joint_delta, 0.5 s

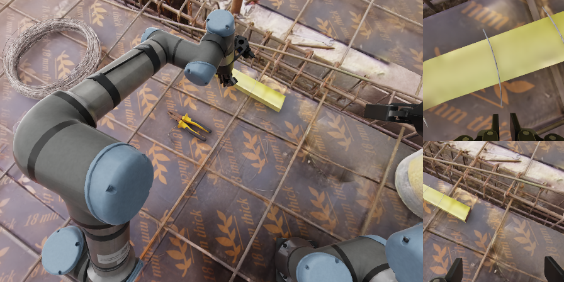R joints -71 -53 -112 -77 80 16, 375 -404 428, 49 0 -87, 1 -100 1, 88. L joints -111 -126 -79 -62 88 25, 622 -46 98, 5 -5 -100, -73 -69 0, 16. Camera 141 -62 877, 29 5 -96, 9 -100 -3

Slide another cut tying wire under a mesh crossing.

L498481509505502494501
